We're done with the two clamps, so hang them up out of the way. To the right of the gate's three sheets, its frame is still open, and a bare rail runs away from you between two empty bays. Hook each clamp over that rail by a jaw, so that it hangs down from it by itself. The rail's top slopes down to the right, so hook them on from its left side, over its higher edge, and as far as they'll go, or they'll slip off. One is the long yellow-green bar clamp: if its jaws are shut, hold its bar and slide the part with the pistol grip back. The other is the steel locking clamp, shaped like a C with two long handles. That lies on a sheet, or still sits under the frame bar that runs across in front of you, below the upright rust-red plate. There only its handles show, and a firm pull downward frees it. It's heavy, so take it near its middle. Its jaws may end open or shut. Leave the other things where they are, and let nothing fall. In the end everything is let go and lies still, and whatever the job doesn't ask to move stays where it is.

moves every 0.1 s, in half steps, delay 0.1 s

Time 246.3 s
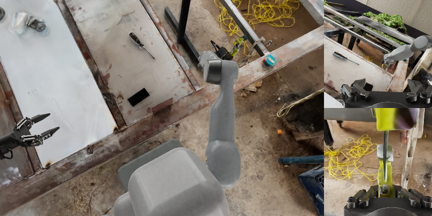C574 R611808427561562548561501421028e557687338 L406690295576532557565460436088e383653172

R524500519502500496490
R518500514
R518502514
R519502516
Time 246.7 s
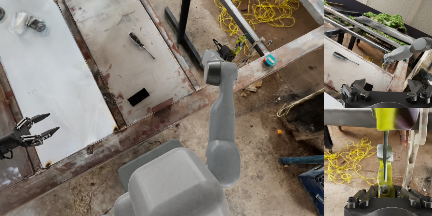C574 R614808430562561549561500421028e558690338 L406690295576532557565460436088e383653172

R524500519
R518500514
R518502514501498498490
R517502515
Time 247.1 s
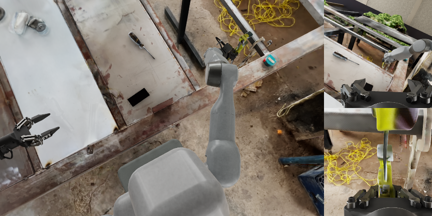C574 R619808433563561549561500421028e559693338 L406690295576532557565460436088e383653172

R519502516501500498490
R515500515
R513502514
R512502511
